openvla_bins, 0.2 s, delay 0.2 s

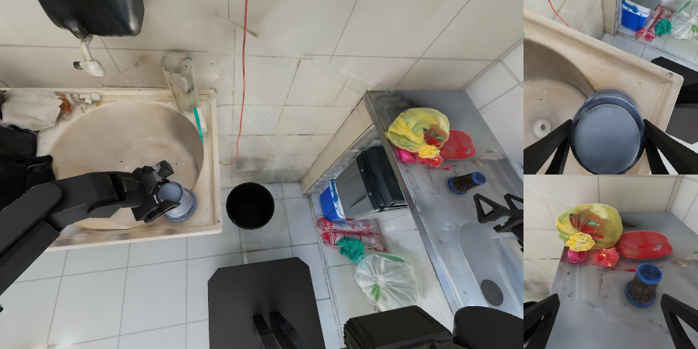R 664 67 590, -8 -71 70, 99 1 11, 99. L -236 49 531, 38 8 92, 52 81 -28, 68. Camera 623, 12 -41 -90

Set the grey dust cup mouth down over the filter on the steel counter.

89 116 122 132 114 99 255 124 119 120 133 130 118 144
